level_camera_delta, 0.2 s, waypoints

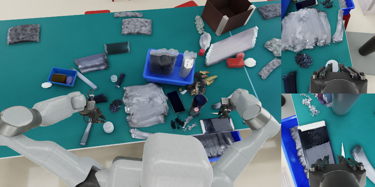R 562 1340 511, -5 100 0, 8 0 100, 28. L -194 1197 423, 40 92 1, 1 0 -100, 20. Camera 1384, 2 89 45, 100 -2 0

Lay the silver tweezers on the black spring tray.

R526506528500495496501 L482492504500495497501
